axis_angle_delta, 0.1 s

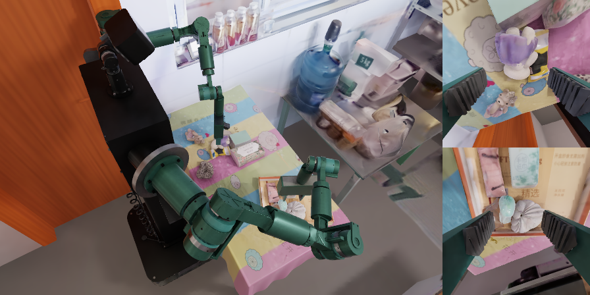R 437 -315 124, 3 6 -100, 90 -44 0, 62. L 324 146 88, -3 -1 -100, -46 -89 2, 79. Camera -75 -649 1230, 27 52 -81, 89 -46 0

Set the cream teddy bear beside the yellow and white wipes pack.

right position: 0.0 -0.4 -0.2; rotation: -0.68 0.10 -0.73 0.4; gripper: 6.2
left position: 0.5 -0.4 -0.5; rotation: -0.31 -0.05 0.95 2.1; gripper: 8.0
